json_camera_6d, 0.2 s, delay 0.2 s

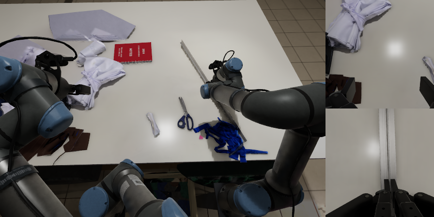R 326 -158 1134, -11 19 98, 93 -32 17, 4. L -332 -61 649, 1 3 100, 100 -2 0, 88. Camera 949, 0 -49 -87
{"right": {"position": [0.326, -0.158, 1.134], "rotation": [-0.348, -0.927, 0.143, 0.931, -0.323, 0.170], "gripper": 0.004}, "left": {"position": [-0.332, -0.061, 0.649], "rotation": [-0.021, -0.999, 0.028, 1.000, -0.022, -0.005], "gripper": 0.088}}

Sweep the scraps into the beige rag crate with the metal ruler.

{"right": {"position": [0.305, -0.151, 1.130], "rotation": [-0.339, -0.930, 0.145, 0.935, -0.315, 0.165], "gripper": 0.000}, "left": {"position": [-0.332, -0.061, 0.649], "rotation": [-0.021, -0.999, 0.028, 1.000, -0.022, -0.005], "gripper": 0.088}}
